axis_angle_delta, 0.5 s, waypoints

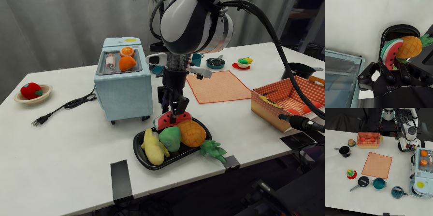R 502 214 72, -18 22 -96, -98 -17 14, 44. Camera 139 386 437, 72 -30 -63, -40 -91 -3

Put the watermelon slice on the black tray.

position: 0.1 0.0 0.0; rotation: -0.64 -0.67 -0.39 0.4; gripper: 6.6
